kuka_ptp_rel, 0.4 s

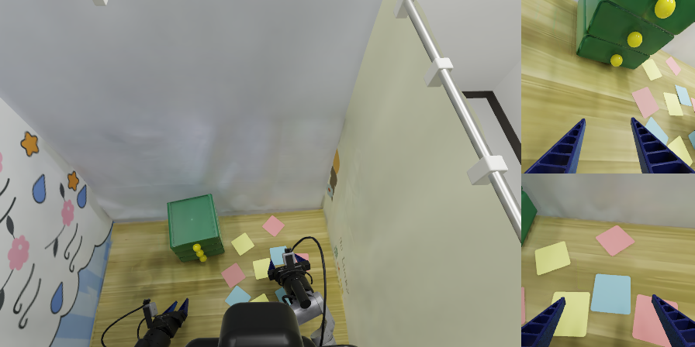R joints 7 -16 23 -130 2 58 -75, 380 -129 120, 77 20 -61, 23 -97 -3, 97. L joints 53 39 -2 -135 47 13 74, 229 265 124, 80 -23 -55, 10 -86 50, 53. Camera 67 -22 1368, 49 -2 -87, -3 -100 0

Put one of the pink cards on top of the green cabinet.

R: PTP_REL {A1 -4.78, A2 1.86, A3 7.72, A4 4.89, A5 3.91, A6 1.76, A7 1.32}
R: GRIP(96.7)
L: PTP_REL {A1 0.74, A2 11.08, A3 -3.55, A4 4.15, A5 8.67, A6 -12.99, A7 -3.76}
L: GRIP(52.0)
